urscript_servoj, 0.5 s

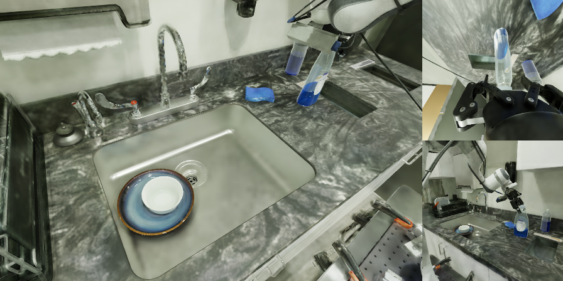R joints -19 14 9 -110 -45 122 104, 594 -235 188, 0 -58 -82, 100 1 -1, 88. Camera 253 533 479, 54 -47 -70, -60 -80 7
servoj([-0.3328, 0.2483, 0.1593, -1.9278, -0.7938, 2.1273, 1.8133])
rq_move(0)

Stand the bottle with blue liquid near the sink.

servoj([-0.3394, 0.2377, 0.1525, -1.9538, -0.7970, 2.1659, 1.8152])
